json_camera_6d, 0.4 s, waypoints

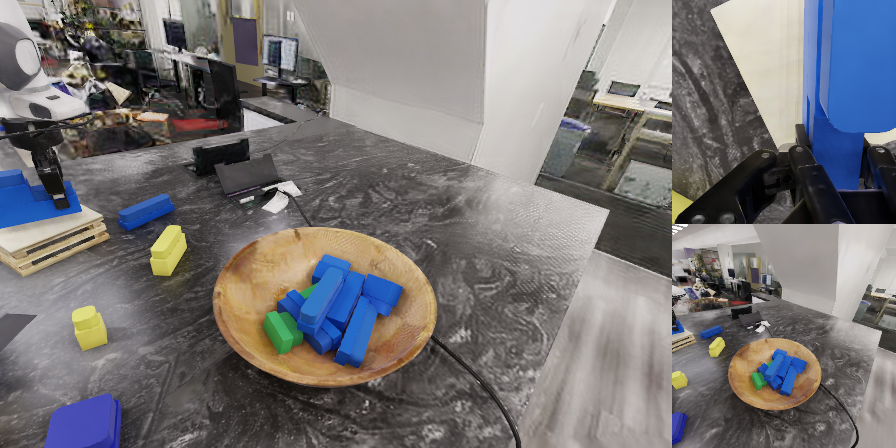R -551 -50 664, -10 84 53, -62 -47 63, 32. Camera 460, 10 -85 -52
{"arm": {"position": [-0.551, -0.050, 0.664], "rotation": [-0.782, 0.259, -0.567, -0.615, -0.468, 0.634], "gripper": 0.032}}

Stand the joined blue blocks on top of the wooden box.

{"arm": {"position": [-0.551, -0.050, 0.663], "rotation": [-0.786, 0.258, -0.561, -0.611, -0.461, 0.644], "gripper": 0.000}}
